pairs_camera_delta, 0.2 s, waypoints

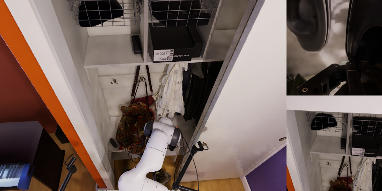R 212 343 1761, 15 20 97, -97 -17 18, 6. Camera 1720, 0 -64 -77

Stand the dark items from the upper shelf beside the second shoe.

position x=+3 y=+0 z=+50 rotation rx=+0.0 ry=-0.9 rz=-3.0 grip=-6
